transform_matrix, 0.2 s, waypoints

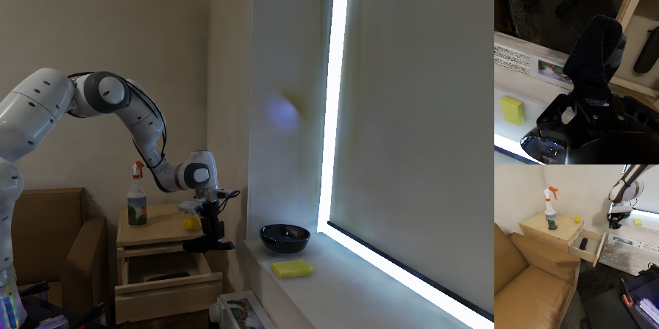R 641 -185 67, -1 -19 -98, 50 85 -17, 60. Camera -345 -807 554, 88 45 -16, 46 -89 3
matrix: -0.869 0.496 -0.009 0.641 0.488 0.852 -0.187 -0.185 -0.085 -0.167 -0.982 0.067; gripper: 0.060

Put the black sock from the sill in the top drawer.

matrix: -0.837 0.542 -0.070 0.642 0.541 0.805 -0.242 -0.157 -0.075 -0.240 -0.968 0.059; gripper: 0.023
